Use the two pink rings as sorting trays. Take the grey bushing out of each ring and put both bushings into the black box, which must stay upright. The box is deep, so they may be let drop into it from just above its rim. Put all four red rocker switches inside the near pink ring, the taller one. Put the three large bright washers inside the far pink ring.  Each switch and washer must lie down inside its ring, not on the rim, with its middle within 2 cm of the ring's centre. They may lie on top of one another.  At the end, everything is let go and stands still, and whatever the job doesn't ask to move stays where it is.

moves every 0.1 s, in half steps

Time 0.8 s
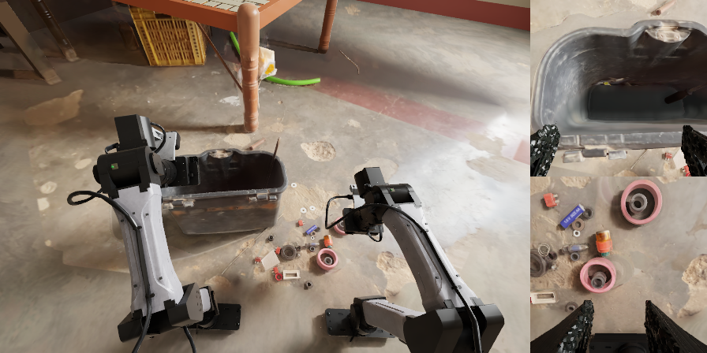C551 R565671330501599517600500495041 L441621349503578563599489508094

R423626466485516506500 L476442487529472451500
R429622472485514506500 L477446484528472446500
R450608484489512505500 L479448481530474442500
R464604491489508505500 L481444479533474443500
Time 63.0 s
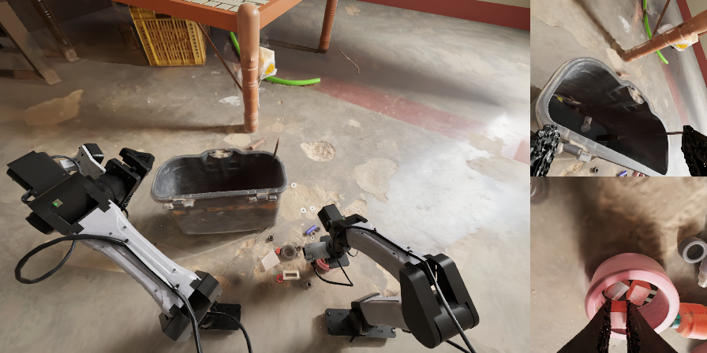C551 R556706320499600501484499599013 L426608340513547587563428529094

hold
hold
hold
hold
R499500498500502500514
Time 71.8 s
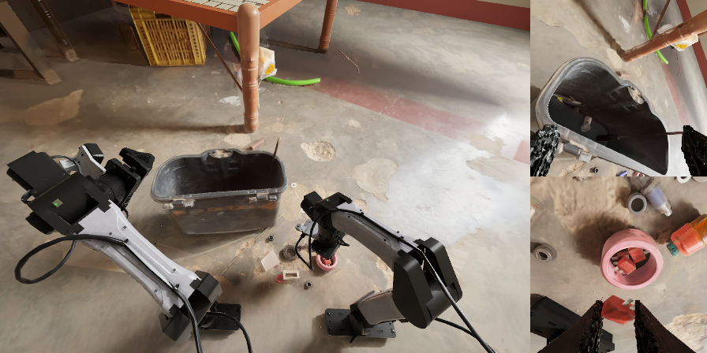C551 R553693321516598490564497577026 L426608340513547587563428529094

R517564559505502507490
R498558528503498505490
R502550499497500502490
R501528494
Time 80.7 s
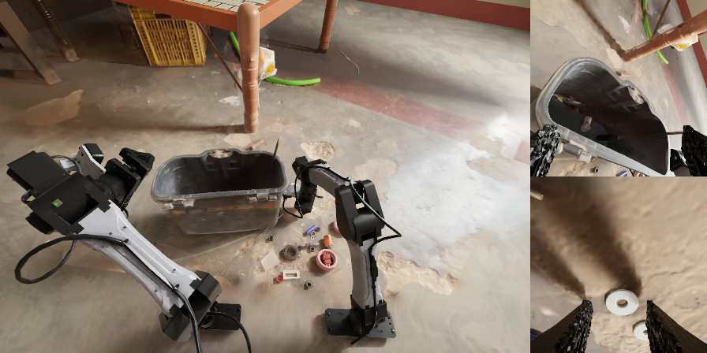C551 R540711374500600500534500594043 L426608340513547587563428529094

R500518503
R498512504
R498506504
R500504503
R498504501
R498504501
R498504501
R498504501
R498504501
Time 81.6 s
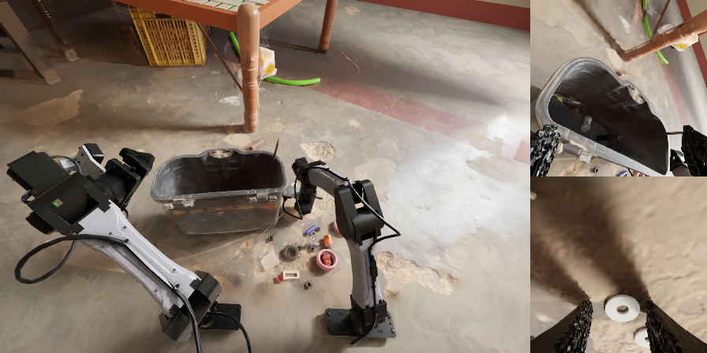C551 R540712374500600500534500594043 L426608340513547587563428529094

R498504501500502500474
R498504501500502500474
R500504500500500500487
R500504497500500500493
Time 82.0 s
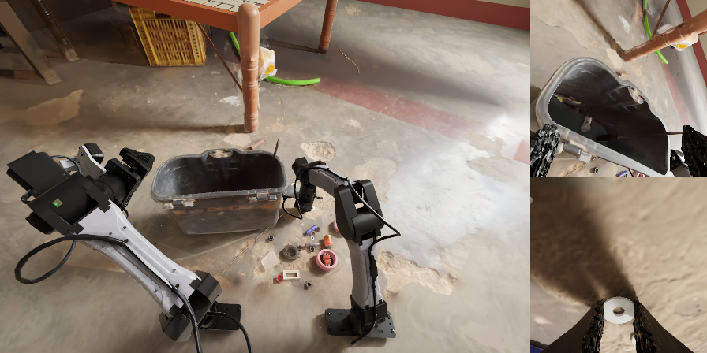C551 R540712375500600501534499594024 L426608340513547587563428529094

R500504497500500500493
R500504497499500498493
R503490490493500497490
R504476485490498497490
R513444484490498497490
R520412483488496496490
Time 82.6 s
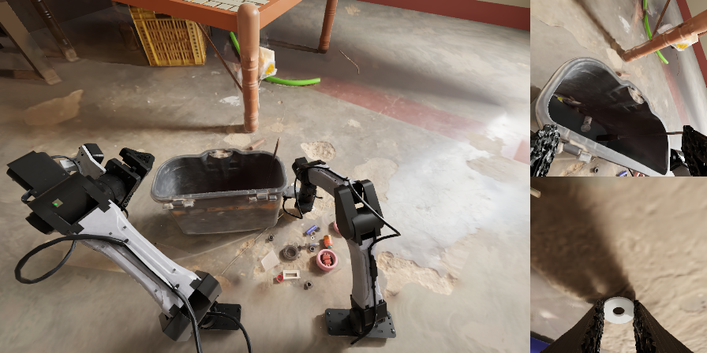C551 R540711373501600498533501594024 L426608340513547587563428529094

R538382495494494499490
R556362503501494502490
R592374485507494503490
R619380471514494502490
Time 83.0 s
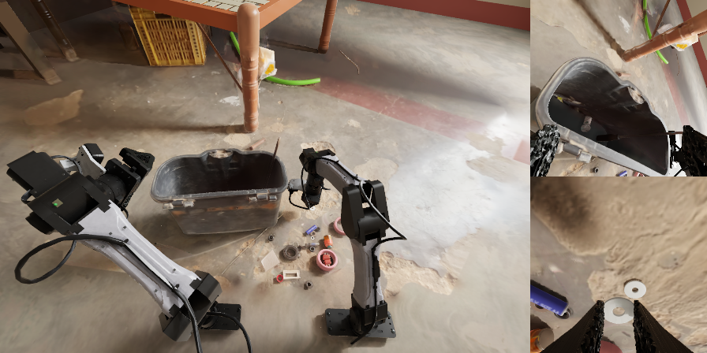C551 R548700374500600498532502595024 L426608340513547587563428529094

R641402440516494501490
R649430420513492501490
R635472428512494499490
R616500450516496499490
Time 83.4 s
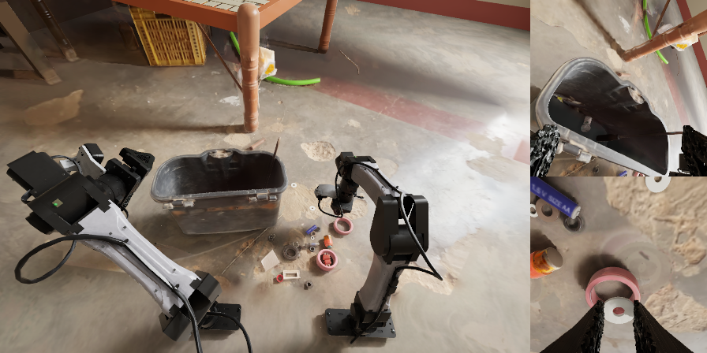C551 R571694360500600498534502594024 L426608340513547587563428529094

R573530478516496499490
R542548497518498497490
R519540506513498498490
R510530503509500499490
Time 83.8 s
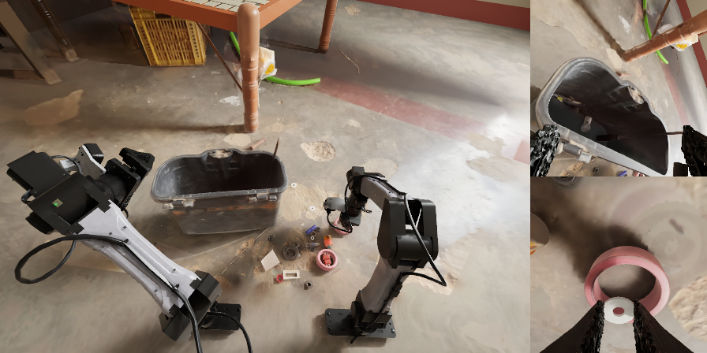C551 R577704354500600497534503594024 L426608340513547587563428529094

R507508510509500499490
R507498510507500500490
R507492510
R506490508
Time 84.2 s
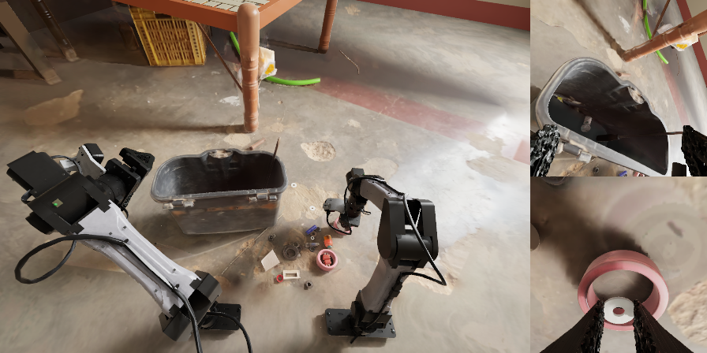C551 R577706355500600499534501594024 L426608340513547587563428529094

R505490507
R505490504504500499504
R505490504504500499490
R505492504502500499493
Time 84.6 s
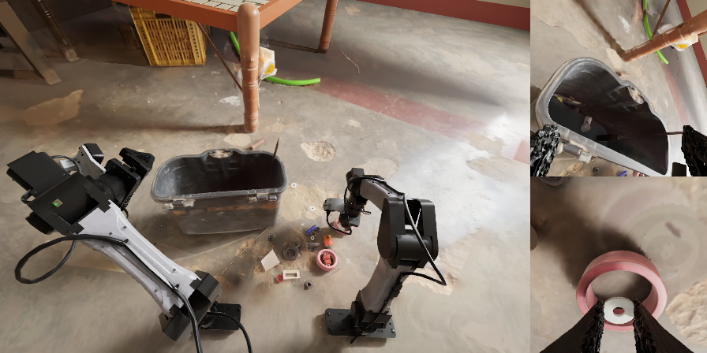C551 R577706355500600500533500594024 L426608340513547587563428529094

R504492502502500499493
R504492502502500499493
R504492502
R504492502
R502492503
R501492502
R501492502
R501492502
R501492502
R501492502
R501494502
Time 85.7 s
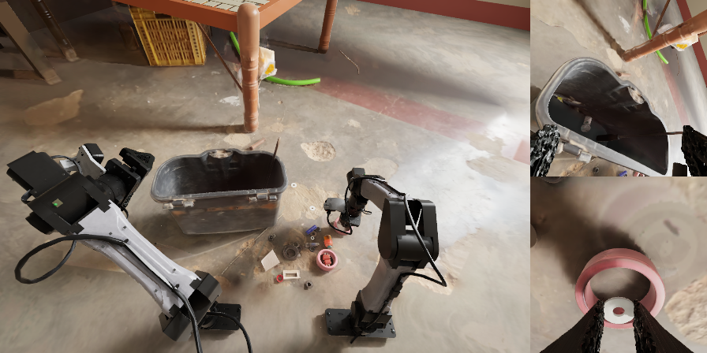C551 R578705355500600500533500594024 L426608340513547587563428529094

R501496502
hold
hold
hold
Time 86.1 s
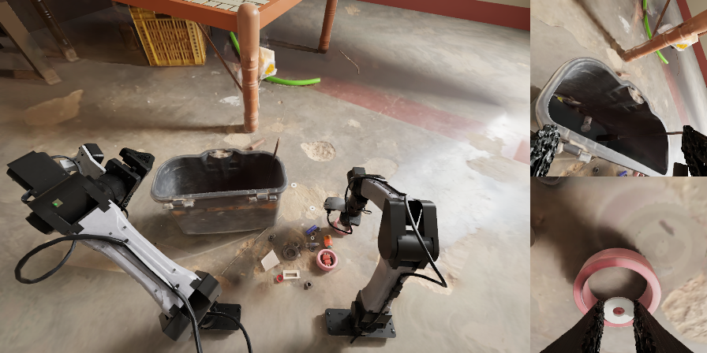C551 R578705356500600501533499594024 L426608340513547587563428529094

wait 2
R498508497
R494514499
R496522498
R496528498
R499528498
R497528500
R498528497
R498528497
R498528497
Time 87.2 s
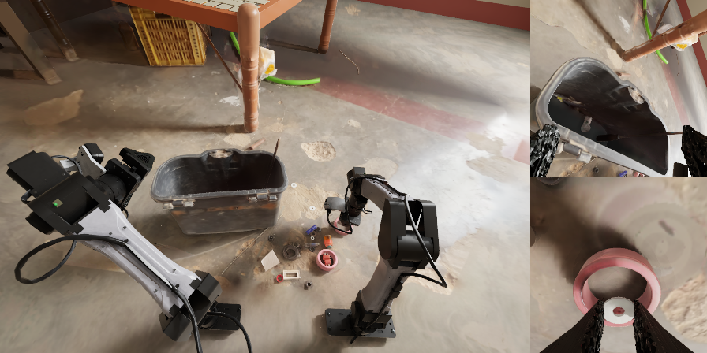C551 R578705356500600501533499594024 L426608340513547587563428529094

R498528497
R498524497
R498520497
R499516498
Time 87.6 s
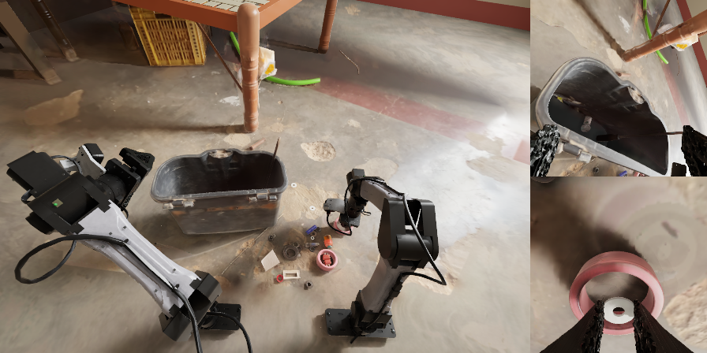C551 R578707356500600501533499594024 L426608340513547587563428529094

R498510497
R499504498
hold
hold
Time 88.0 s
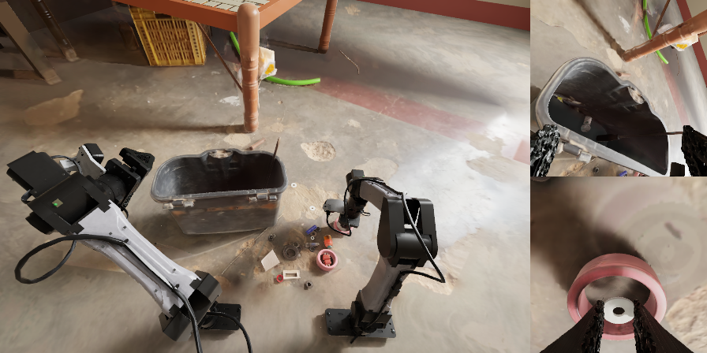C551 R578708356500600501534499594024 L426608340513547587563428529094

R499500498500500500514
R499500498500500500506
hold
hold
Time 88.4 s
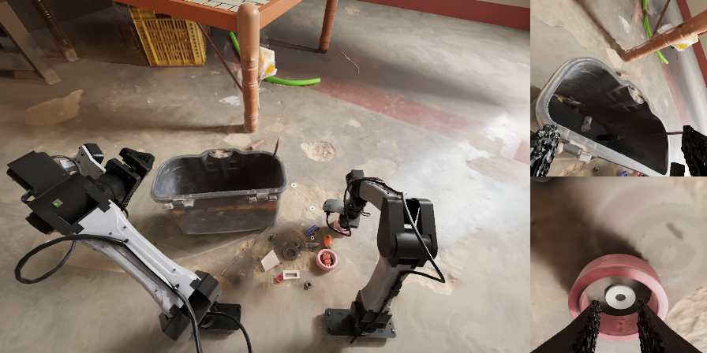C551 R578708355500600501534499594030 L426608340513547587563428529094

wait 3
R498488494496500501500
R499476488493500500500
R499454484491502501500
R499434481488502501500
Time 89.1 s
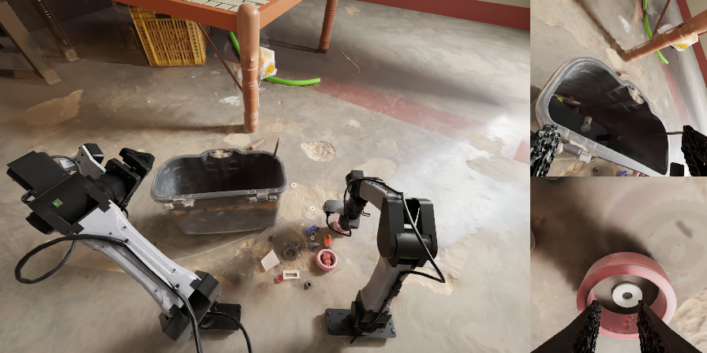C551 R577707354500600498534502594030 L426608340513547587563428529094

R492398496493506500500
R485370506497508500500
R445384541500508500521
R412408566502506499521
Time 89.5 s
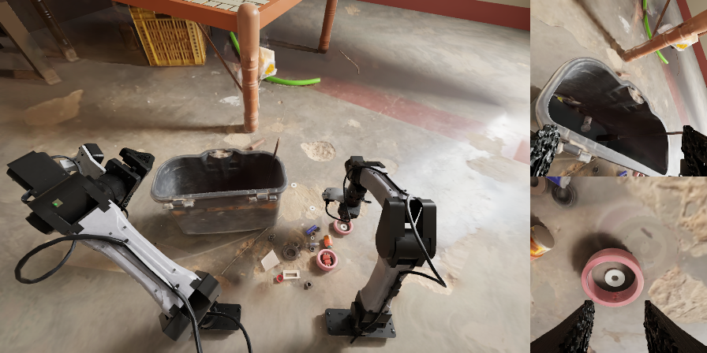C551 R573693361500600501536499593045 L426608340513547587563428529094

R385450590503504500511
R380494597498504501500
R410536573498504501500
R435556553501504502500
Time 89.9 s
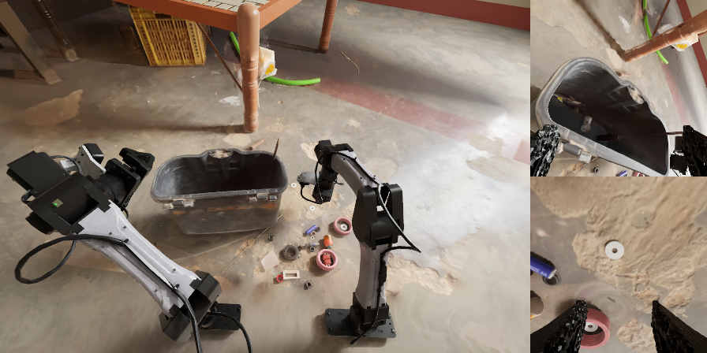C551 R553694376500600503533497595051 L426608340513547587563428529094

R463570524
R473576524507504503500
R486570508501502502500
R492562496496500501500
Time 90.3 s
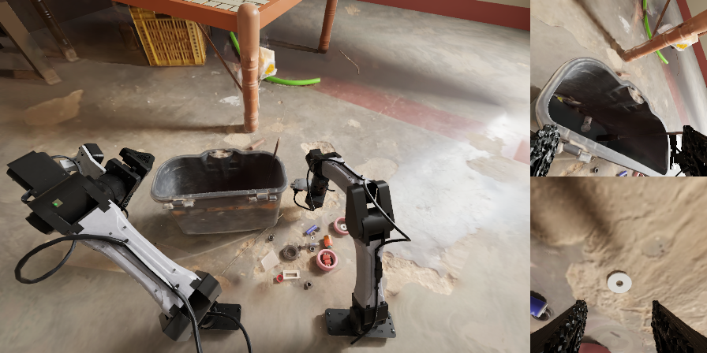C551 R550705377500600501534499594051 L426608340513547587563428529094

R497536500
R497518502
R497506507
R496504505
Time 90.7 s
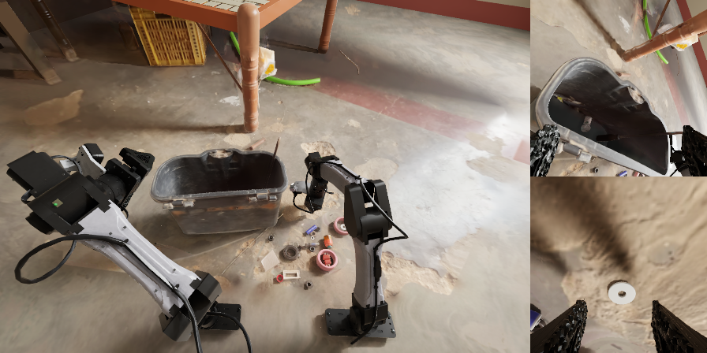C551 R550708376501600501533499594051 L426608340513547587563428529094

R498504504
R498504501
R498504501
R498504501
R498504501
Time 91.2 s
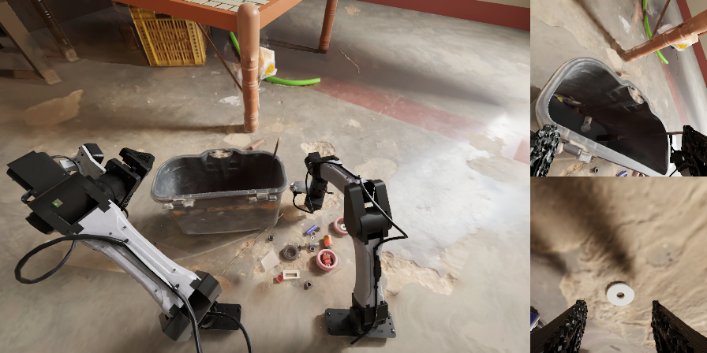C551 R550708377501600501533499594051 L426608340513547587563428529094

hold
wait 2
R498496501
hold
hold
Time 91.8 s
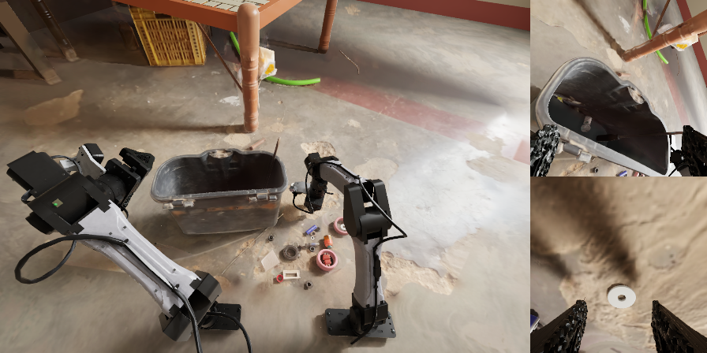C551 R549709377500600500533500594051 L426608340513547587563428529094

hold
hold
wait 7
R501504502502500499490
R501512502502500499490
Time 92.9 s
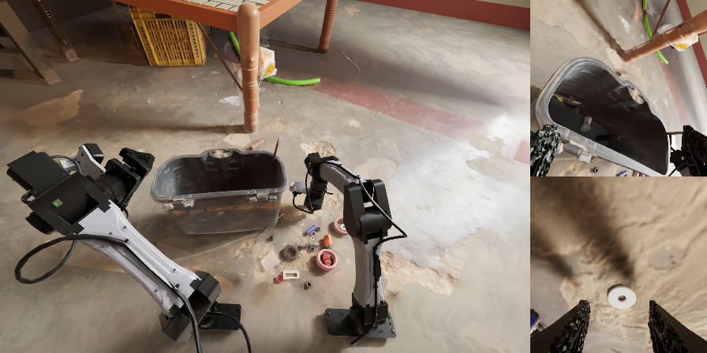C551 R549709377500600500533500594044 L426608340513547587563428529094

R501518502502500499495
R503522500
R504528495
R503530493
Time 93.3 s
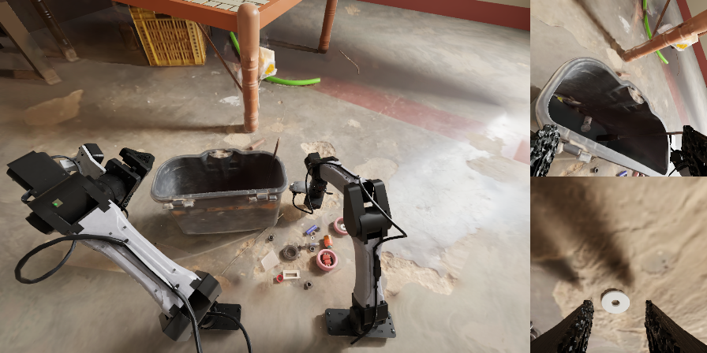C551 R549709378499600503533498594041 L426608340513547587563428529094

R504530492
R504526492
R504522492
R505520489
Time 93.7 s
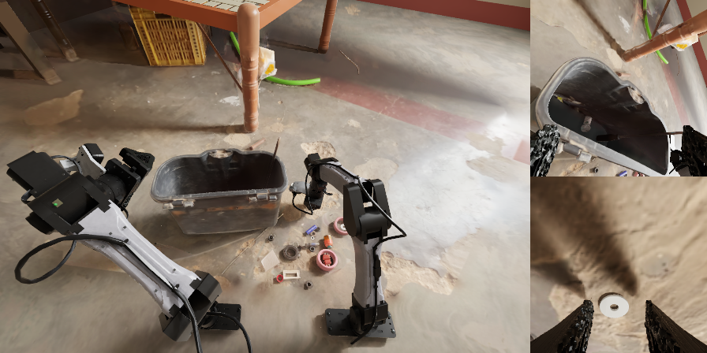C551 R549710378499600503534497594041 L426608340513547587563428529094

R505520489
R505518489
R503512493
R502504499
